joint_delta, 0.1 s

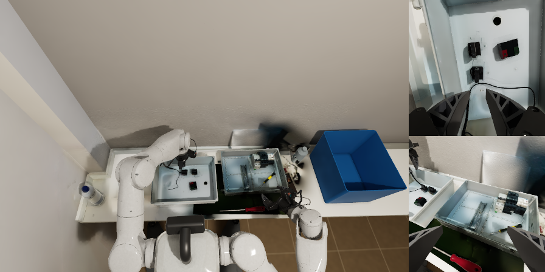R joints 12 56 -7 -130 56 32 48, 261 -399 260, 74 34 -58, 40 -92 -2, 89. L joints 147 93 -118 -71 -80 22 -54, 481 42 162, 0 0 -100, -99 10 0, 33. Camera -92 -48 1341, 54 -3 -84, -4 -100 1

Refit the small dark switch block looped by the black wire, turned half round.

done
